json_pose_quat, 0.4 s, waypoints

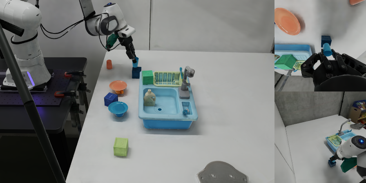R 491 264 120, 37 -1 -93, 2 100 0, 40. Camera 536 -1041 846, -2 81 -59, 100 2 0
{"arm": {"position": [0.491, 0.264, 0.120], "rotation": [0.187, 0.009, 0.982, -0.003], "gripper": 0.040}}

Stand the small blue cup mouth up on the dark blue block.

{"arm": {"position": [0.499, 0.266, 0.102], "rotation": [0.190, 0.012, 0.982, -0.004], "gripper": 0.001}}
